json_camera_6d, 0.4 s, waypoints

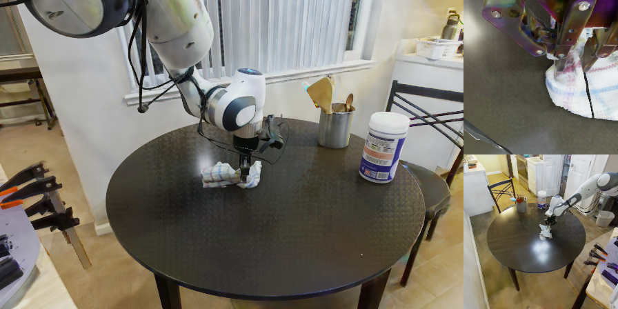R 39 66 874, -2 80 60, 1 -60 80, 21. Camera 506, -3 -88 -47
{"arm": {"position": [0.039, 0.066, 0.874], "rotation": [-1.000, -0.020, -0.008, 0.006, -0.597, 0.802], "gripper": 0.021}}

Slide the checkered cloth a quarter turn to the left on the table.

{"arm": {"position": [0.036, 0.066, 0.874], "rotation": [-1.000, -0.018, -0.013, 0.000, -0.589, 0.808], "gripper": 0.000}}
